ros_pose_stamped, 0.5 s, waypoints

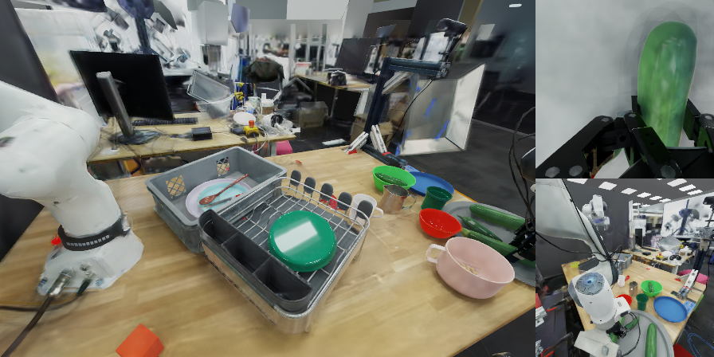R 369 -212 20, 14 10 -98, -57 82 0, 40. Camera 193 573 520, 80 -25 -55, -28 -96 2
pose: {position: {x: 0.3689, y: -0.2124, z: 0.0196}, orientation: {x: -0.298, y: 0.951, z: 0.026, w: 0.083}}
gripper: {position: 0.0396}

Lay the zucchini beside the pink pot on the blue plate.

pose: {position: {x: 0.3712, y: -0.2134, z: 0.0566}, orientation: {x: -0.298, y: 0.951, z: 0.025, w: 0.081}}
gripper: {position: 0.0356}
